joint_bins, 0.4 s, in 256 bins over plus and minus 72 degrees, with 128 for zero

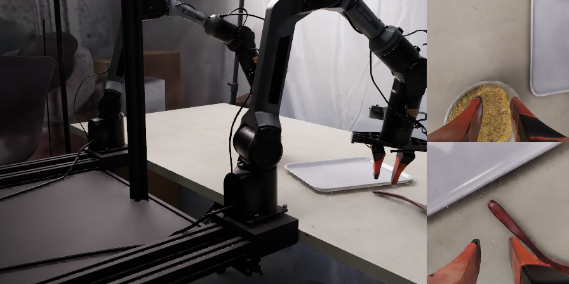R joints -23 104 -58 15 54 -75, 294 -367 61, 4 19 -98, 68 -72 -11, 30. L joints -27 109 -79 -33 50 11, 354 30 120, 11 -48 -87, -35 -84 42, 26. Camera -560 -901 377, 59 77 -26, 79 -61 0

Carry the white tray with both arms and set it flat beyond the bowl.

127 118 143 144 121 160 78 115 145 107 137 118 108 74
